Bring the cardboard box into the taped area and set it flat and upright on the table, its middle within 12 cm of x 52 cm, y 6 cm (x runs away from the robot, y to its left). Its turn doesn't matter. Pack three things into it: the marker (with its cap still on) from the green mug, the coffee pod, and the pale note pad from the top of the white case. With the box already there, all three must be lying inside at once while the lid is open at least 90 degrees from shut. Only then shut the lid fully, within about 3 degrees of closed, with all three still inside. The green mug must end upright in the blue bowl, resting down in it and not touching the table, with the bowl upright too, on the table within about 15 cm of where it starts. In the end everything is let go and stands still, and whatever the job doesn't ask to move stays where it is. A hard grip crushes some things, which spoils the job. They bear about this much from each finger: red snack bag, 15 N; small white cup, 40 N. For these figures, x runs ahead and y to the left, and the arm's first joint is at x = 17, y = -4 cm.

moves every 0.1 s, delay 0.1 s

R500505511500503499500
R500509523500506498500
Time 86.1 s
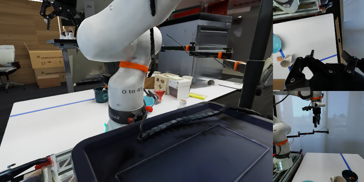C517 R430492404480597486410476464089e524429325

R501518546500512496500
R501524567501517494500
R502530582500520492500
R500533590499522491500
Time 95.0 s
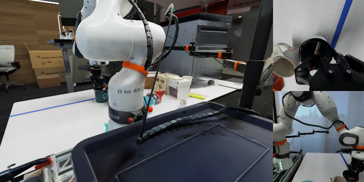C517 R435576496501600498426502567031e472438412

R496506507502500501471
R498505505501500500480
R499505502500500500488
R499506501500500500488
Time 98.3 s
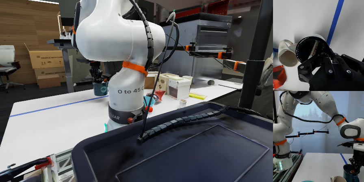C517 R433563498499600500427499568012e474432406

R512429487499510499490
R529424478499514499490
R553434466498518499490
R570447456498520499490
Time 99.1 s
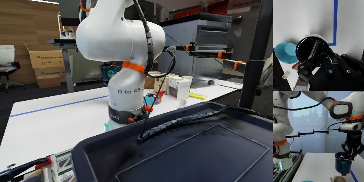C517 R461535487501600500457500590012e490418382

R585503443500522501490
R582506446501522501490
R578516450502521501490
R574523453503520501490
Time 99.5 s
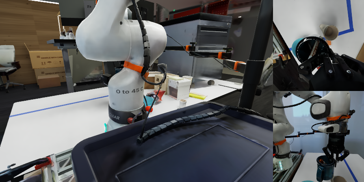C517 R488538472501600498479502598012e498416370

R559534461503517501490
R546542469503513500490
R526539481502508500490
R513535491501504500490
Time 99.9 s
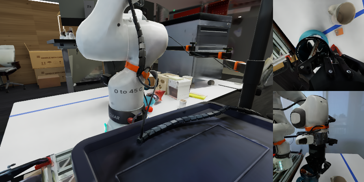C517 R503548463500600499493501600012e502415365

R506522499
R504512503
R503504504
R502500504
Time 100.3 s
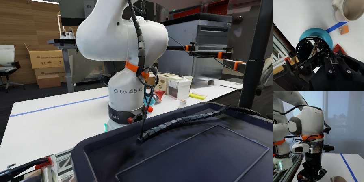C517 R505555460500600499495501600012e501416369

R502498503
R502498503
R501499502
hold
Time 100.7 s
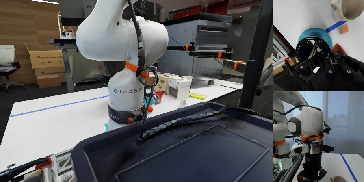C517 R506555461500600500496500600012e501416369

hold
hold
hold
hold
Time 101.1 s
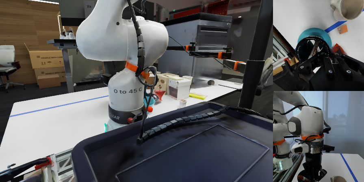C517 R506555461500600500496500600012e501416369

hold
hold
R500513500
R500526500
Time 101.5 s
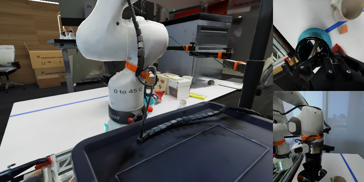C517 R506555461500600500496500600012e501416371

R500540500
R500551499
R499549497
R498543497
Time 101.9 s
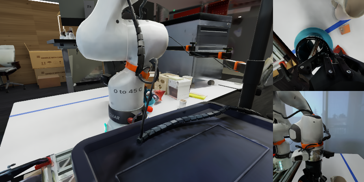C517 R506564462499600500496500600012e499417379

R497532498
R497523500
R497513501
R497506502
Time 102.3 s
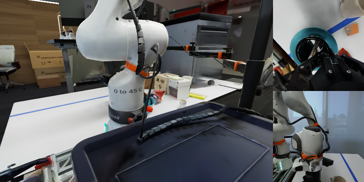C517 R506575461500600499496501600012e496420390

R498501502
R498501501
R498501500501500499522
R498501500501500499522
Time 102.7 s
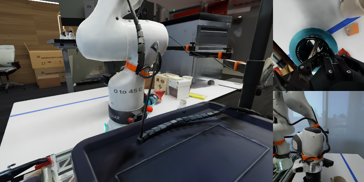C517 R506575461499600499496501600013e495420391

R498501500501500499521
R499502498500501499512
R500502496
R502502496
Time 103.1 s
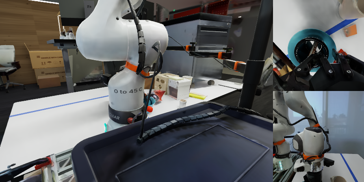C517 R505575462500600501495499600034e495420391

R502502496
R501502496
R500501497
R500501498
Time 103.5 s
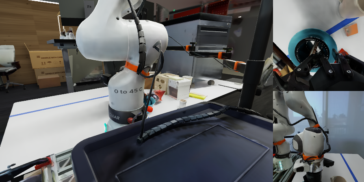C517 R506576462500600500497500600034e495421391

hold
hold
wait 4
R500488500
R500476500
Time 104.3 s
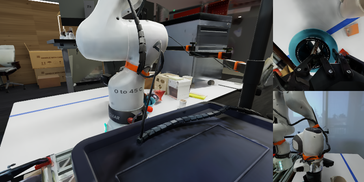C517 R506576461501600500496500600034e495420390

R497457501499498500500
R493440501498496501500
R483429509495486498540
R475425517492477496540
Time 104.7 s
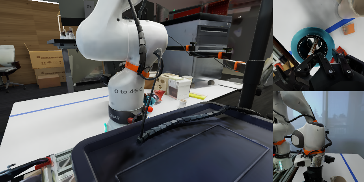C517 R506567463503600500492501600035e497418384

R466433525489469491540
R460444531487462488540
R458458535487459485534
R459468538486457483526
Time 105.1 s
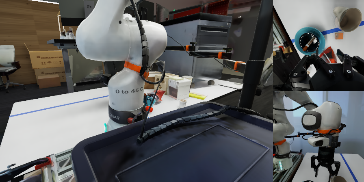C517 R496548470513599495463510593068e497416376

R460477542486458482517
R459482545486458481508
R458486548486460479500
R456488549486460478500
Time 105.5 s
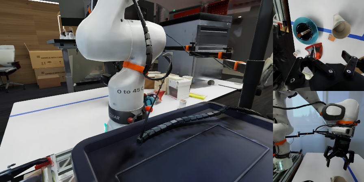C517 R483540481533594496432527568089e490418383

R454491551486462476500
R452493552487463475500
R453495555488464474500
R453496557489464473500
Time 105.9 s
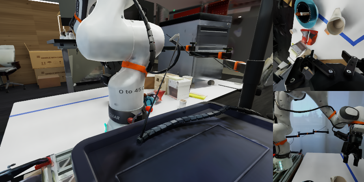C517 R467537497557582509420552530089e477426396

R456498561490465472500
R458499565492466471500
R462500571493467470500
R464501575494468469500
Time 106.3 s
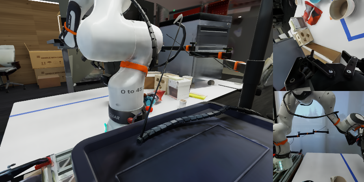C517 R454537515570565531432574499089e465436406

R472505582496469468500
R480507588498469467500
R496512585500475473500
R508516579500480479500
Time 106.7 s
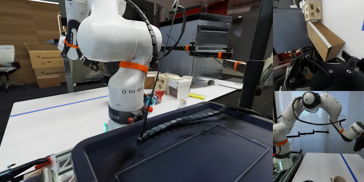C517 R447538535573545552458589482089e457448413

R516514562499488487500
R518510547499494492500
R511504529498497496500
R504500518498499498500
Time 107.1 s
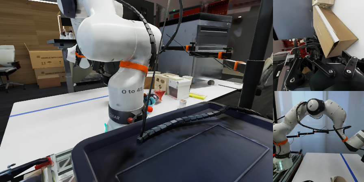C517 R452544552571534562473594479089e454459420

R499498510
R498497507
R499498505
R500499504
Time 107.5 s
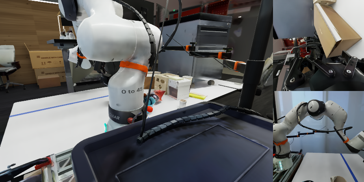C517 R452543554570533563474594479089e454461422

R501500503
R502501502
R502502500
R501502499
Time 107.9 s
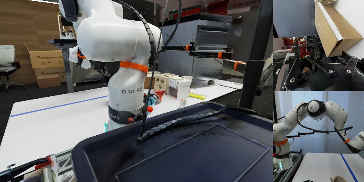C517 R453543556570533563475594478089e454461422

R500502498
R499501498
R500500498
R500499498
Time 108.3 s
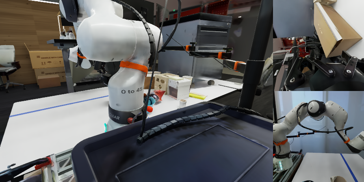C517 R452543555570534562474594477089e455462422

R501499498
R501499499
R501499499
R511503505
R520508512
R528513520500499500500
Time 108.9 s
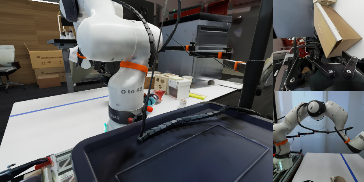C517 R454544556571534562474594477089e455462423

R532516527
R527515529501497500500
R522513530501496499500
R517510528502496499500
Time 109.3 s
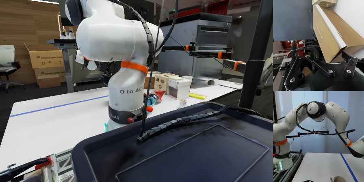C517 R465549561572535559473594477089e459465427

R513509527502495499500
R510502525502495499500
R507495524501495499500
R502484521502495498500
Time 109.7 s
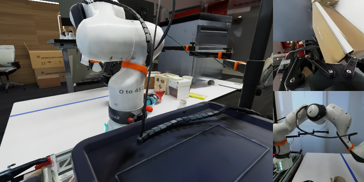C517 R470551566572535560473594477089e461469429

R498475518502495498500
R494465517506496494500
R492457516509496490500
R490450515514496484500
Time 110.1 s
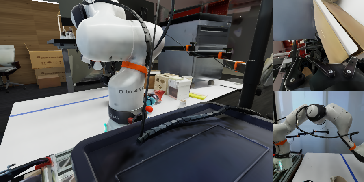C517 R470544570572532562476595480089e460470430

R488448513517497480500
R485448517521492479500
R483449522523487479500
R484450532521481483500
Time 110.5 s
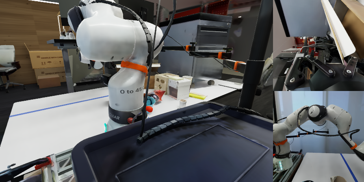C517 R468531574573512567492599491089e458471429

R485450538517478487500
R486455548511475493500
R488460555507473497500
R489471555504475499500
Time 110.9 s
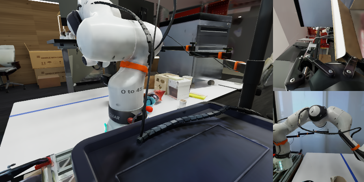C517 R465516586557491582506600507089e458473430

R490481553502477500500
R489492542501481500500
R487499533501484499500
R485502521502488499500
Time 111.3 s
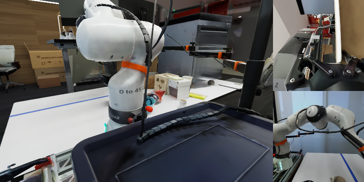C517 R466511599543491590504600508089e464476434

R484503513502491499500
R484503508501493500500
R485502505500494500500
R488501504500494500500
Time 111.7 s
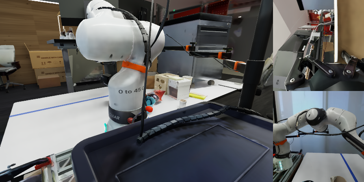C517 R465511601540489591505599510089e466480435

R490501504500495500500
R493501503500496500500
R495501502
R497501501
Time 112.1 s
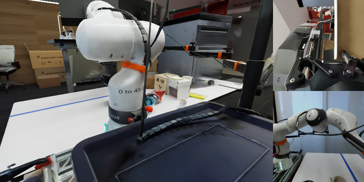C517 R462512602537489592504599510089e466481436

hold
hold
hold
hold
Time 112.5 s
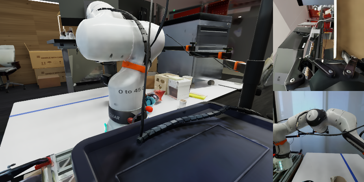C517 R462512602536489593504599510089e466481436

R501499493
R501499487
R503501472499501501500
R506501458498502502500
R509503444493509510460
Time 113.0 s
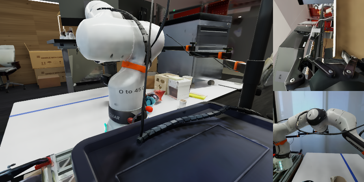C517 R461513601534488593504599511089e464479434

R511504433488515517460
R512509430484520525460
R510514430481523530461
R508518438479522533470
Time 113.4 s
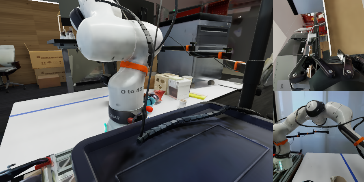C517 R462514589544502590486599504063e460466428

R506519446478521534480
R505519459479517535489
R505518468480515535500
R503517478482512536500
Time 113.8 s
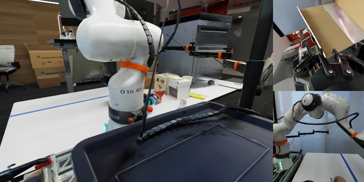C517 R462518579553534578451587495037e464456424

R499518486483509536500
R494519494486505537500
R491520499488503537500
R490526503490501536500
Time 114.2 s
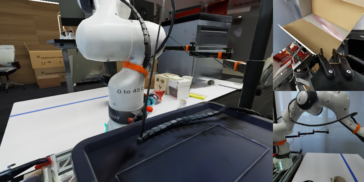C517 R463523577539565565418557493037e474453426

R488530505492500536500
R486541508493499535500
R484551511493498534500
R484562512495498530500
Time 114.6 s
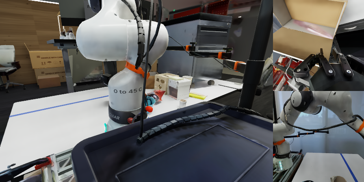C517 R462531580514578561403523493037e483456431

R484568512496497526500
R485561508497497517500
R485551504498497510500
R485530501498497506500
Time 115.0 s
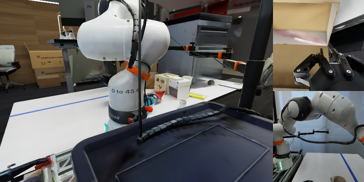C517 R462549584499580560400504493037e489465436

R484514498498496503500
R486504497498497502500
R489501496498497502500
R490503495497497501500
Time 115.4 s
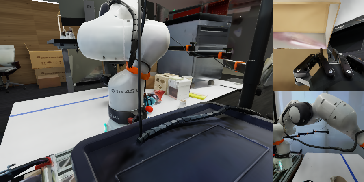C517 R461552585497579561400502493038e489469438

R490506493497497501500
R492506493497497501500
R495506494497498500500
R499505495
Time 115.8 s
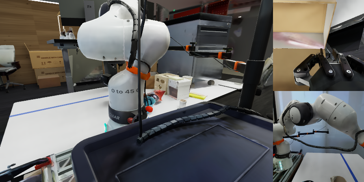C517 R458552584494580560400500490038e489470438

R501503496
R502501497
R501500498
R501499498
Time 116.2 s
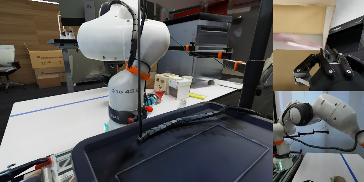C517 R458553584494581559401500490038e489470438

R500499498
R500498499
R500498499
R501498499
R501498499
R501498499
R501498499
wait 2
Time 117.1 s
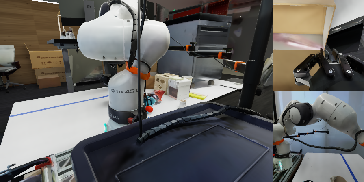C517 R458553584494581558400500490038e489470438

hold
hold
hold
hold
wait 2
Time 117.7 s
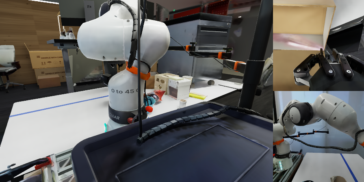C517 R458553583495581558400500490038e489469438

hold
R499510502
R499520505500501500500
R498532506
R498542508501502500500
R498543510
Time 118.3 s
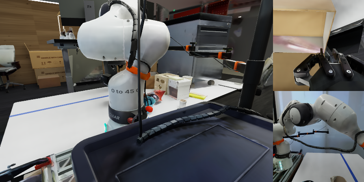C517 R459559582495583556400501490038e489471439

R496539513504502501500
R494530516505501501500
R493524516505501501500
R493514516505501501500
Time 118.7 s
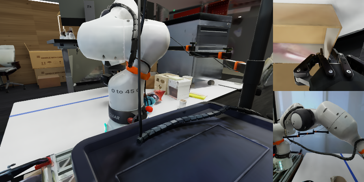C517 R459569581495584555400501491038e489476440

R493507516506501501500
R494503515506501501500
R494502514505501501500
R494502513505501501463
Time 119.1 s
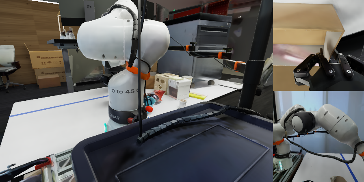C517 R459571582495583555400500491038e488479441

R494503513505501501463
R495503512504501500466
R496501510504501500475
R499497508503501500485
